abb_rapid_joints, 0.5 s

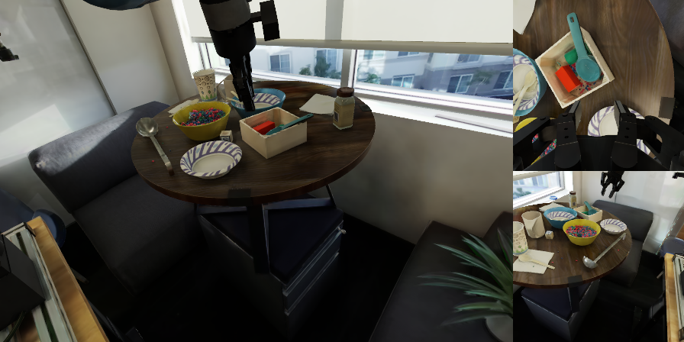R joints -218 -75 105 -126 -75 9, 576 -202 168, 25 13 -96, -69 -67 -27, 42. Camera 220 -591 361, 53 60 -60, 68 -72 -11
MoveAbsJ [-218.2,-75.2,104.8,-126.4,-75.1,9.4], vmax, fine, tool0;
g_MoveTo 41.6;

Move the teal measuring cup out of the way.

MoveAbsJ [-208.5,-58.0,74.3,-106.2,-89.9,7.5], vmax, fine, tool0;
g_MoveTo 41.7;
